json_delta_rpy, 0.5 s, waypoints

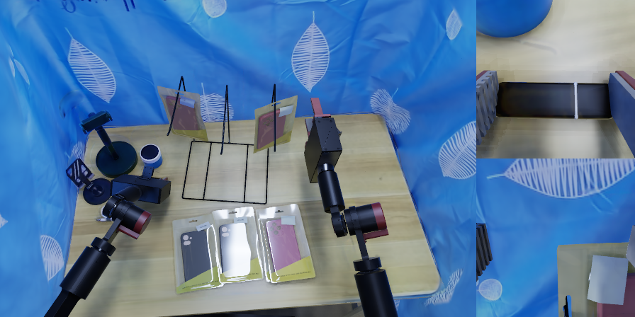R 622 -178 294, 99 11 -3, -3 1 -100, 70. L 565 257 16, 64 -9 -76, -14 -99 0, 55. Camera 62 -16 1005, 51 2 -86, 4 -100 0

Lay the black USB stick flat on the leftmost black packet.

{"right": {"position": {"x": 0.1, "y": 0.0, "z": 0.3}, "rotation": {"roll": -0.1, "pitch": 0.0, "yaw": 0.0}, "grip": 0.99}, "left": {"position": {"x": -3.0, "y": -2.1, "z": 42.8}, "rotation": {"roll": 0.0, "pitch": 0.1, "yaw": -0.2}, "grip": 0.72}}
